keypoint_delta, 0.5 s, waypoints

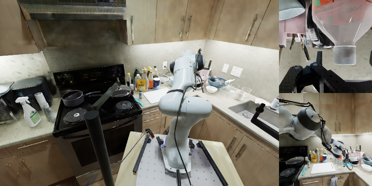R 521 515 1347, 28 48 83, -95 2 32, 74. Camera 811, 0 52 86, 100 0 0

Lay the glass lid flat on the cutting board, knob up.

R443448443499521494470524488
